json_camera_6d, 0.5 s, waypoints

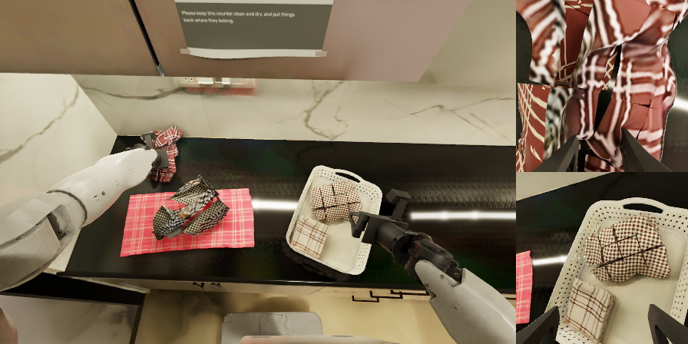R 282 121 678, -17 -24 95, 95 20 23, 71. L -386 -39 1009, -9 4 99, 98 -20 10, 34. Base. Head 0 60. Camera 895, -1 -50 -87
{"right": {"position": [0.282, 0.121, 0.678], "rotation": [0.247, -0.949, -0.198, 0.953, 0.201, 0.226], "gripper": 0.071}, "left": {"position": [-0.386, -0.039, 1.009], "rotation": [-0.200, -0.980, 0.020, 0.975, -0.197, 0.098], "gripper": 0.034}, "base": [0.000, 0.000, 0.000], "head": [0.000, 1.053]}

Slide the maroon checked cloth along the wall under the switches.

{"right": {"position": [0.282, 0.121, 0.678], "rotation": [0.246, -0.949, -0.197, 0.953, 0.200, 0.226], "gripper": 0.072}, "left": {"position": [-0.365, -0.031, 0.989], "rotation": [-0.174, -0.984, 0.049, 0.983, -0.170, 0.067], "gripper": 0.000}, "base": [0.000, 0.000, 0.000], "head": [0.000, 1.054]}
